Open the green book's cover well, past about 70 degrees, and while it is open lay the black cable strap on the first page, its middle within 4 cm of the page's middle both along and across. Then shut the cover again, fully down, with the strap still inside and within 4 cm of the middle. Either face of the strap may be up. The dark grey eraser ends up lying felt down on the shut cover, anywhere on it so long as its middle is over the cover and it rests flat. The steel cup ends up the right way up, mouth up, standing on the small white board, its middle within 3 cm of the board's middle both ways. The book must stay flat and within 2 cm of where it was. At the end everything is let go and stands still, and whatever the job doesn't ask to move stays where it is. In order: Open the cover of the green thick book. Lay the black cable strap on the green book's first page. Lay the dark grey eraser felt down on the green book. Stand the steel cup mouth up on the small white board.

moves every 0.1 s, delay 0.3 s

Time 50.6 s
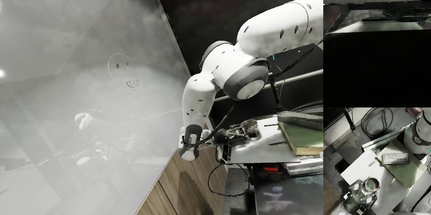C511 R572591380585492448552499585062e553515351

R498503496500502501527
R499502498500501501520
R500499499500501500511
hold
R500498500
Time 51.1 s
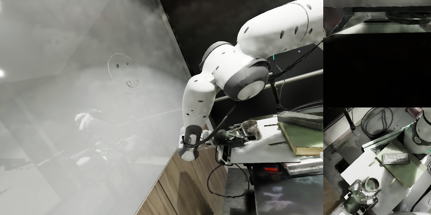C511 R571592379584492447553500585086e553515351

R500498500
R500498500
R500498500
R500498500
R500498500
R500498500
R490497506
R481495511
R469489519
R461485524
R466486523e508527528
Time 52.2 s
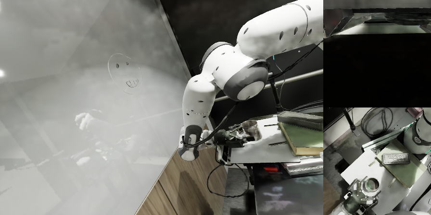C511 R570592380584493446554500584088e553516353

R473490519e508528523
R485498512500498498500
R492503504499497497500
R496506500499498497500
R498505498499498497500
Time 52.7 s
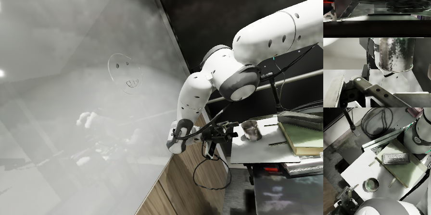C511 R559585388583495444556501583088e555518361

R499504499499499498500
R499502499
hold
hold
hold
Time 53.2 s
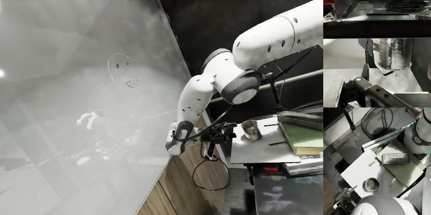C511 R558586388584494446554500584088e555521362

hold
hold
hold
hold
hold
